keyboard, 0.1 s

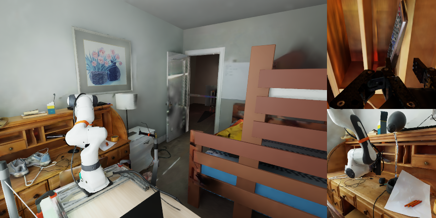R -1011 629 1508, -90 -2 43, -2 100 -1, 40. Camera 971, 0 21 98, 100 0 0

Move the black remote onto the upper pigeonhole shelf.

> x1
